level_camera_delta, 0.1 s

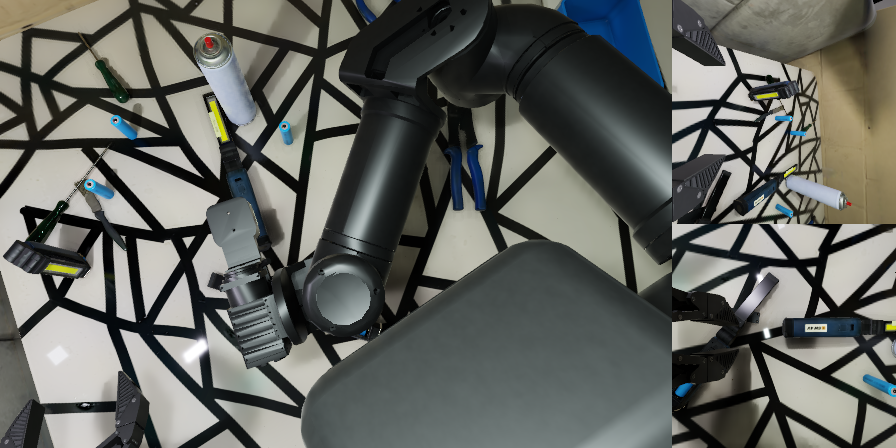R -79 738 30, -3 99 11, 94 -1 34, 32. L -326 652 -86, -25 59 77, 95 1 30, 108. Camera 819, 0 98 18, 100 0 0

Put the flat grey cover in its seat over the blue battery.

R491510477495503499499
